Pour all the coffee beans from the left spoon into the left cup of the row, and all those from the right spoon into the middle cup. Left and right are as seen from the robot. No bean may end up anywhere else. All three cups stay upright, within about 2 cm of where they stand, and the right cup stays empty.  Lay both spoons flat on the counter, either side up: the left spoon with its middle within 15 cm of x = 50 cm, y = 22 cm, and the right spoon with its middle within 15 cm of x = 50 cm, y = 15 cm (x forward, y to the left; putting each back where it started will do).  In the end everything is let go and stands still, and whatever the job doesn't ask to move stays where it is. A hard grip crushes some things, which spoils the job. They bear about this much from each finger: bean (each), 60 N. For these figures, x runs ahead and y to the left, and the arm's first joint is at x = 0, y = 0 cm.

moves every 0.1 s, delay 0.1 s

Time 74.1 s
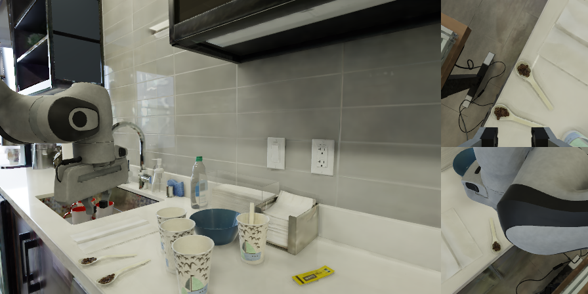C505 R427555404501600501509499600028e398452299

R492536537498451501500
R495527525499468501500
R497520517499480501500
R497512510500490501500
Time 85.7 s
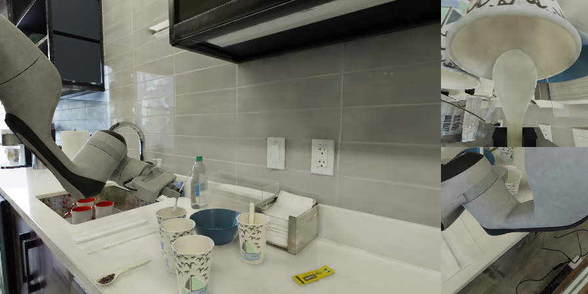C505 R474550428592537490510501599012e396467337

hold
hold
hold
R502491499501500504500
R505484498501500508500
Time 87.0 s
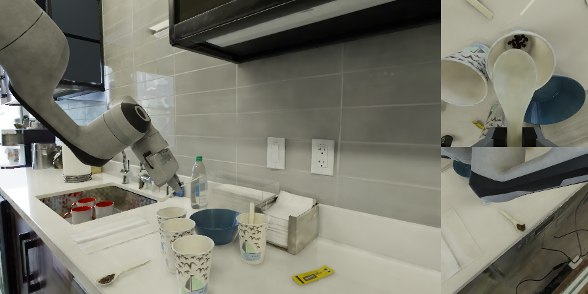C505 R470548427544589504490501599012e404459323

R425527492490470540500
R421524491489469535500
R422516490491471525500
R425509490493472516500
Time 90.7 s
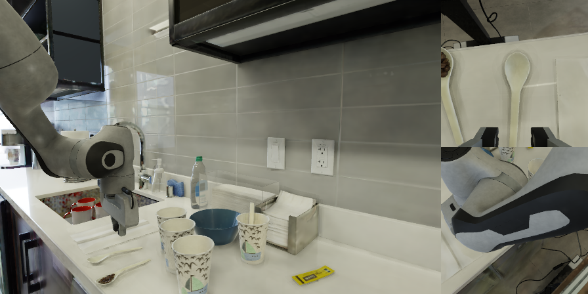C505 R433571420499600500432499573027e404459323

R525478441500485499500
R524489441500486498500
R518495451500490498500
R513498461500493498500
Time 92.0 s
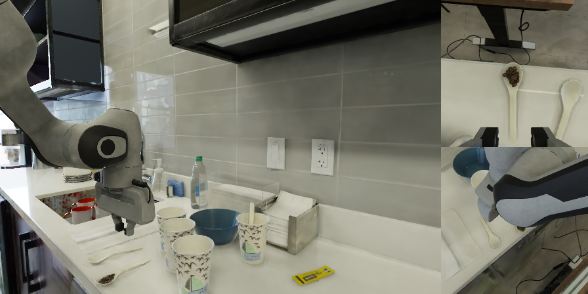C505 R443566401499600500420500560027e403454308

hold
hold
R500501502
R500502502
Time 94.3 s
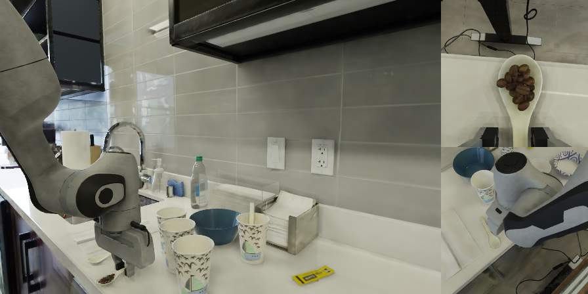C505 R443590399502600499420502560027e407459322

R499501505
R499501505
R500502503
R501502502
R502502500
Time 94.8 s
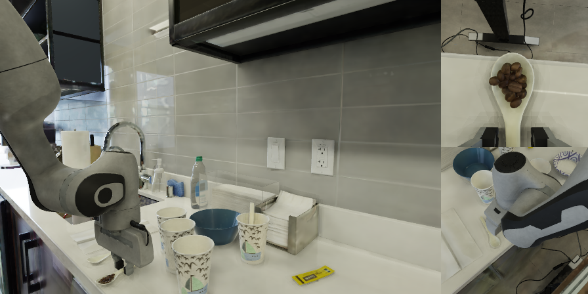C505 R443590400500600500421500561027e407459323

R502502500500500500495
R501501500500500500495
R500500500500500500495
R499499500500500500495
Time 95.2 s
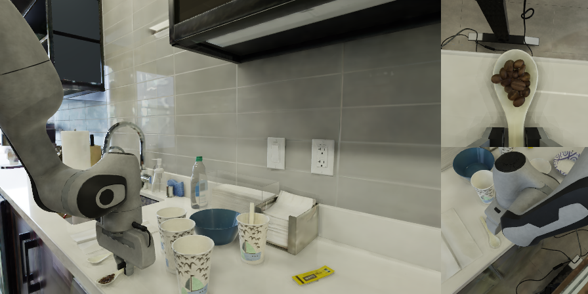C505 R443591400500600500420500561021e408460323

R499499500500500500495
R499499500500500500495
R500499500500500500495
R500499499500500500495
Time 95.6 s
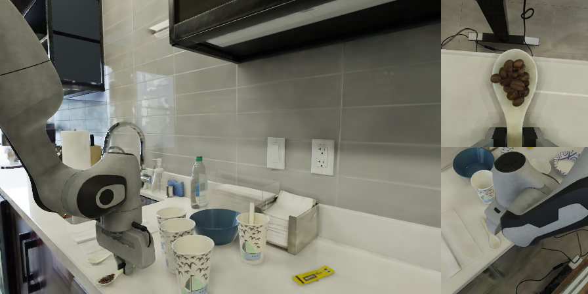C505 R443591400500600500420500560012e408460323

R500499499500500500495
R500499499500500500495
R500494499500500500508
R500489499
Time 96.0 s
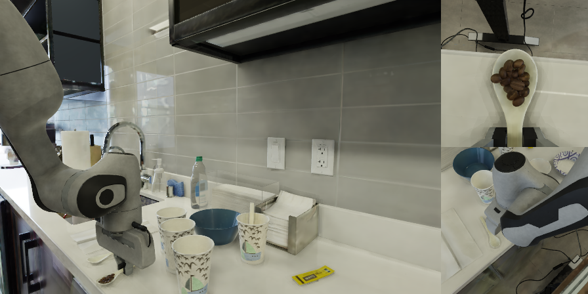C505 R443591400500600500420500560012e408460323

R500476499
R499463498
R499447496
R498434494
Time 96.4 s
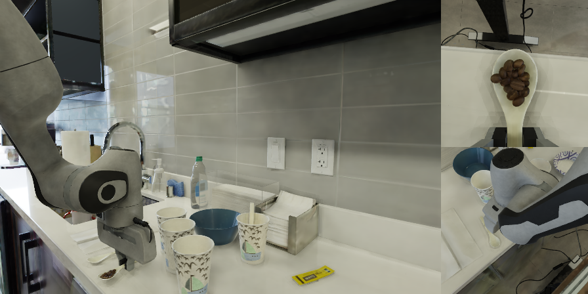C505 R444586402500600500420500560012e407458320

R498428492
R498426490
R498435489
R499445489
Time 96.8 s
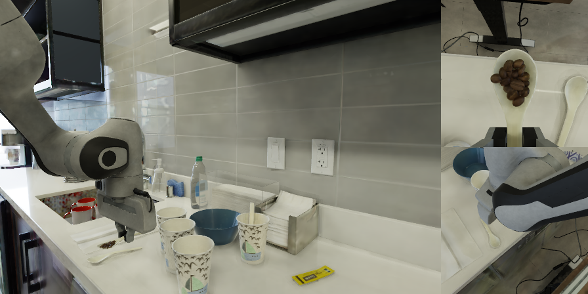C505 R443566403498600501420498560012e403455310

R504462490498503498500
R509476491498506498500
R523487494497514498500
R535493496497522498500
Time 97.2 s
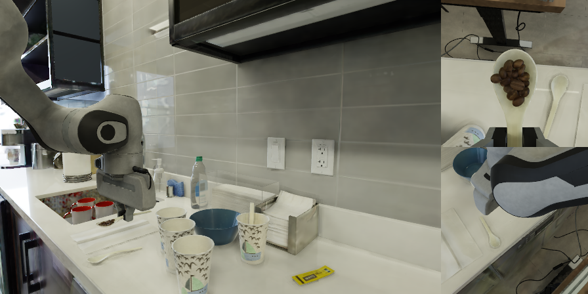C505 R445557403498600502423497563012e402453305

R551496498497532498500
R562499501497538498500
R570502502496544498500
R572504503496548498500
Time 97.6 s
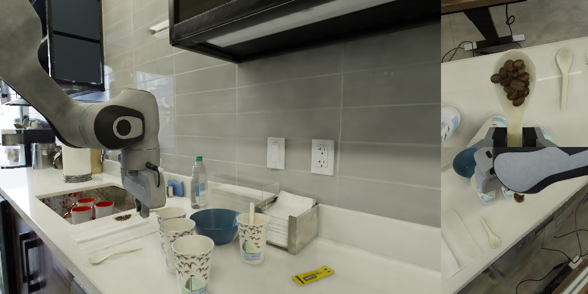C505 R460555402499600504449496586012e405454307

R569502504497549494500
R564500504498548491500
R554497503497542487500
R546494502497538483500
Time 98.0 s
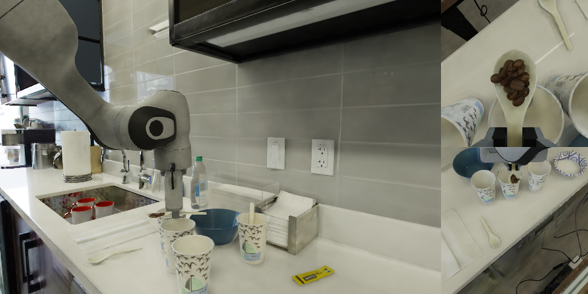C505 R479555403505600502494498600012e410456313

R534494502497529484500
R524495501497521486500
R515497501497513491500
R510498500498507493500
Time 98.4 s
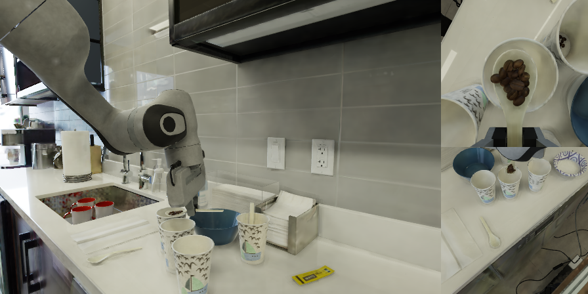C505 R486554403516599498518499598012e412458316

R507499500498504495500
R506499499498503495500
R506499499498502495500
R506499499498502495500
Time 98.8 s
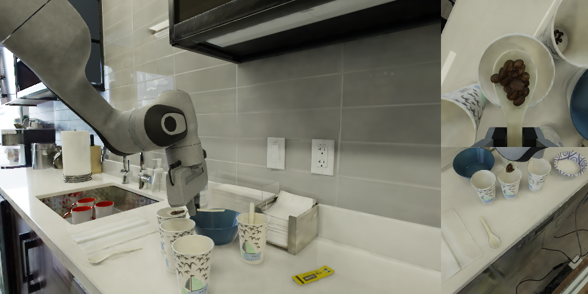C505 R487554403517598497520499598012e412458317

R505499499498502496500
R503499500
hold
hold
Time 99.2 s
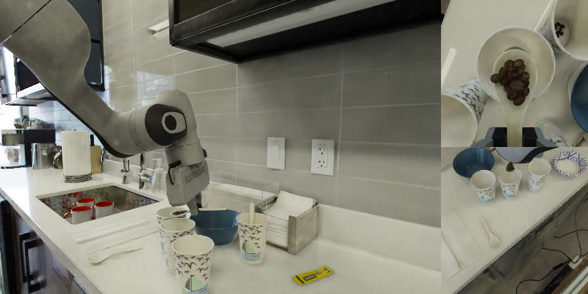C505 R488554403521598495522500598012e412458317

hold
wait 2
R500501499499500497500
R501501500499500494500
R501502500497500485500
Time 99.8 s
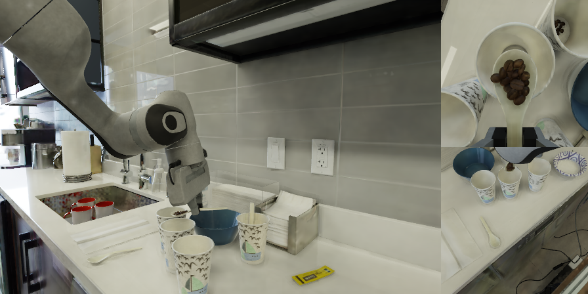C505 R489554403523597494522501597012e412458318

R500504500496499478500
R497506499495499474500
R494508499495499472500
R491504498495499472500
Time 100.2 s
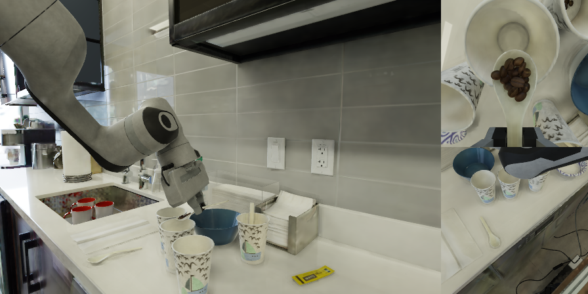C505 R491554404549586488522501597012e410458319

R490500499495499472500
R487495498494500472500
R485490497493501471500
R483489498493501471500
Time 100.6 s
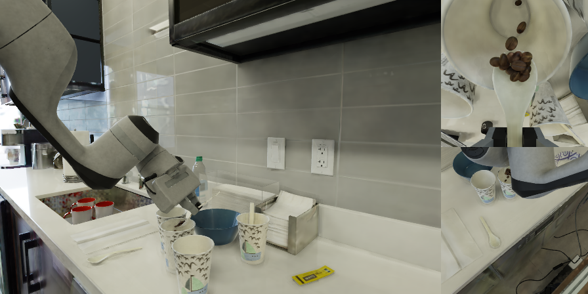C505 R488552405574565484521499598012e407458320

R481490498493501471500
R484494497494501477500
R486499496495501483500
R492502495496501490500
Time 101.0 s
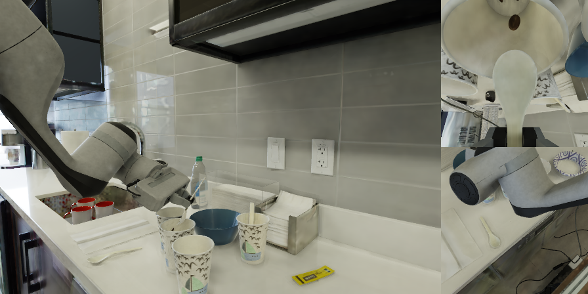C505 R483549406589542481521499598012e404459323

R496503493497501495500
R499503493
R499502493
R498502493
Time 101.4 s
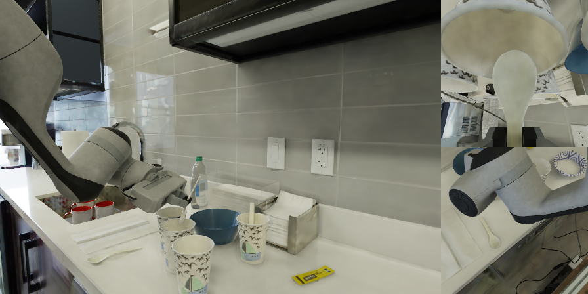C505 R483549406591537481521499598012e403460325

R498502493
R498503494
R498503495
R499502496
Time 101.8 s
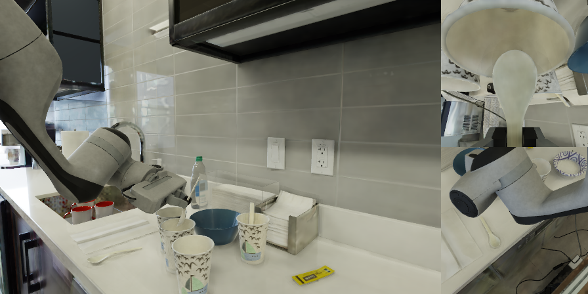C505 R483549405591537480522500598012e403460325

R500500497
R500499498
R500498499
R499498499
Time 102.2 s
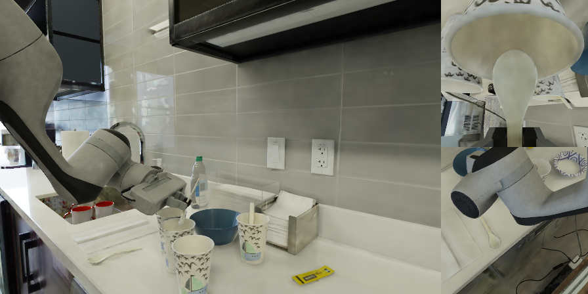C505 R483550405591537479522500598012e404460325

R499498499
R499498499
R499498499
R499498499
R499498499
R499498499
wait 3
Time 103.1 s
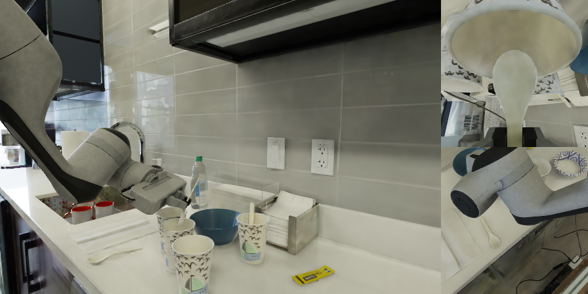C505 R483549405591537480522500598012e404460324

hold
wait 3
R502493500501500505500
R505486500502500509500
R508482498504500520500
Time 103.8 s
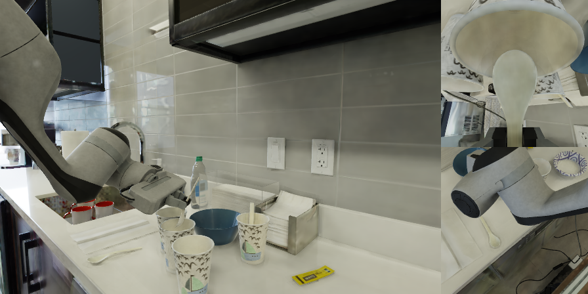C505 R483548405590538480522500598012e404459322

R511480497506500531500
R505487496509500539500
R498495496510499543500
R483508496511499544500
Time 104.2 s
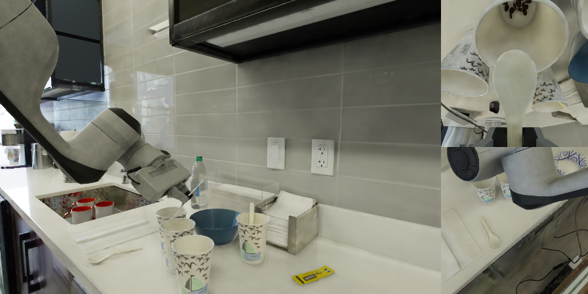C505 R483545403571568482523501597012e405456315

R469519496511498544500
R454527496511498544500
R445529496511498543500
R438526496510498539500
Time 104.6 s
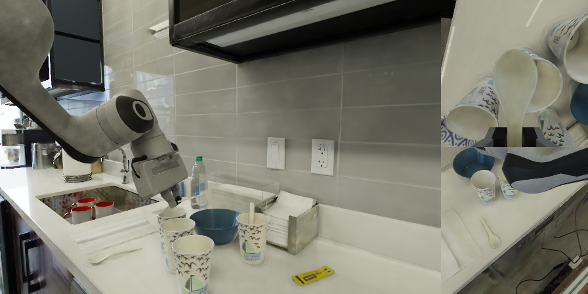C505 R472551401532594491523502597012e405454309

R436521496510498534500
R438513497508499523500
R440506496506499515500
R448507497504499508500
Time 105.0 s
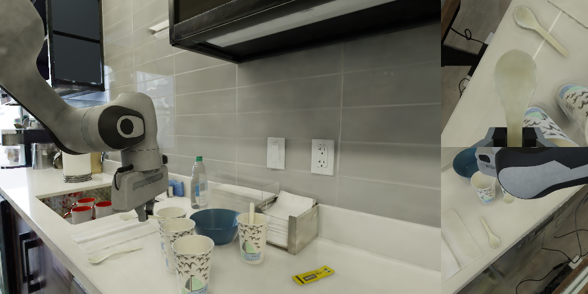C505 R453557399504600497522502598012e403453305

R455510499504499505500
R470524500503500503500
R482538502503501502500
R492552503503502502500
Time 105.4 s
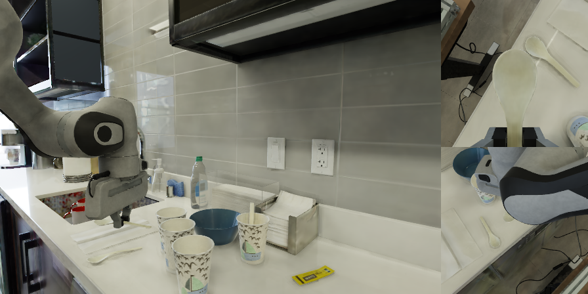C505 R442562397501600498518502598012e402453304

R498562506502503501500
R501567509
R503568511
R504558512
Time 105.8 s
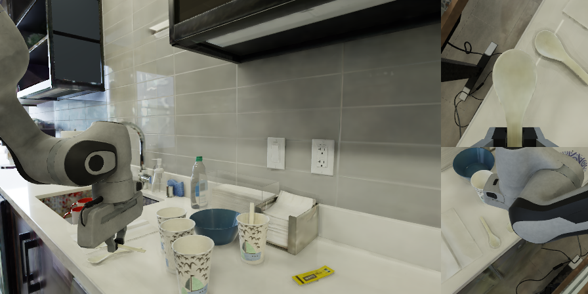C505 R440577396501600499520500598012e403454310

R504547513
R505532512
R506521512
R506512512
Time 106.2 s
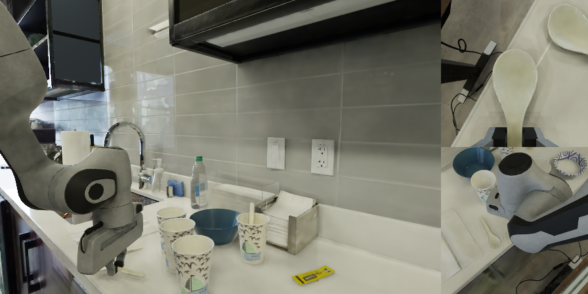C505 R440588396501600498521502598012e405457318

R507507512
R507506512
R507506512
R507506512502500501518
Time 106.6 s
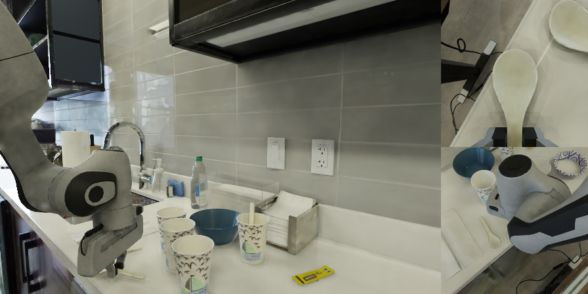C505 R440588396501600499521501598012e405458320

R506507510501500501518
R505507508500500501511
R503506505
R501504502
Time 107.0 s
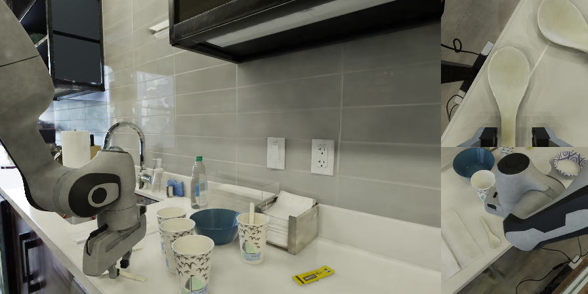C505 R441590399500600500521500598026e406459322

hold
R499498499
R499496498
R499496498
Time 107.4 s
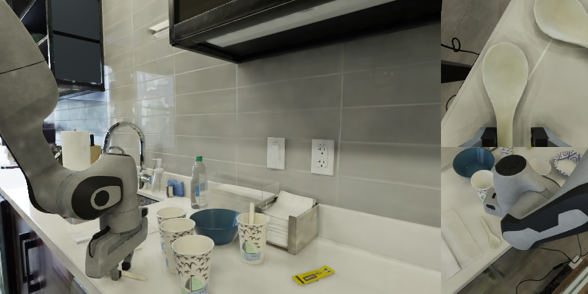C505 R441591399500600499521501598027e406459323

R499474498
R499453498
R498427497
R497409495
